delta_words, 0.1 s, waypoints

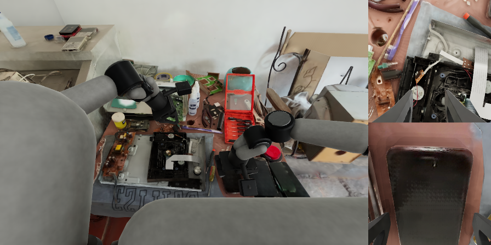R 169 530 269, 1 100 -1, -100 1 -9, 75. L -29 407 411, 48 87 14, 27 0 -96, 30. Base. Camera 556, 1 72 69, 100 -1 0

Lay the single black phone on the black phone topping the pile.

R down 4 tipaway 1 cw 1 open 1 L right 0 tipleft 1 B500500500
